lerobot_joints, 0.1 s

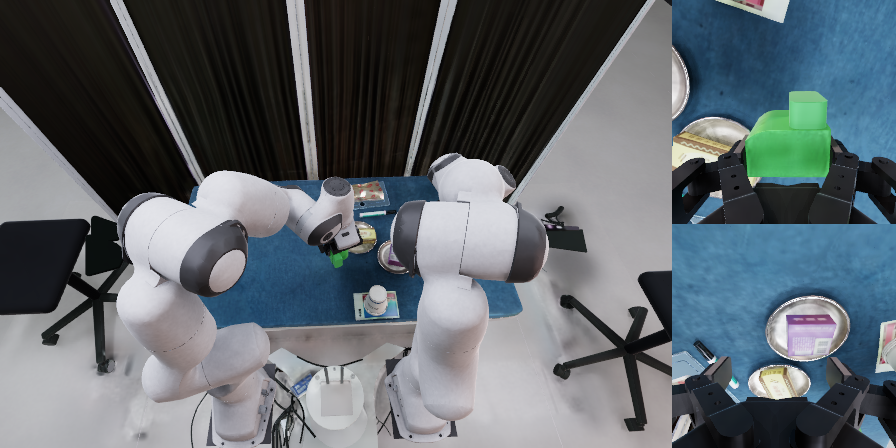R joints 82 10 -102 -145 50 128 3, 430 -322 143, 12 44 -89, -97 26 0, 82. L joints 17 8 -53 -142 13 148 69, 385 -37 114, 4 0 -100, -34 94 -1, 57. Camera -180 -20 1102, 56 -1 -83, -4 -100 -1
{"right_j1.pos": 82.0, "right_j2.pos": 10.5, "right_j3.pos": -101.6, "right_j4.pos": -144.9, "right_j5.pos": 49.7, "right_j6.pos": 127.6, "right_j7.pos": 3.0, "right_grip.pos": 97, "left_j1.pos": 17.4, "left_j2.pos": 7.6, "left_j3.pos": -52.8, "left_j4.pos": -142.5, "left_j5.pos": 13.2, "left_j6.pos": 148.0, "left_j7.pos": 68.5, "left_grip.pos": 67}

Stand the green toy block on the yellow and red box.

{"right_j1.pos": 82.0, "right_j2.pos": 10.5, "right_j3.pos": -101.6, "right_j4.pos": -144.9, "right_j5.pos": 49.7, "right_j6.pos": 127.6, "right_j7.pos": 3.0, "right_grip.pos": 97, "left_j1.pos": 13.6, "left_j2.pos": 17.8, "left_j3.pos": -49.3, "left_j4.pos": -131.0, "left_j5.pos": 21.6, "left_j6.pos": 140.7, "left_j7.pos": 70.5, "left_grip.pos": 53}
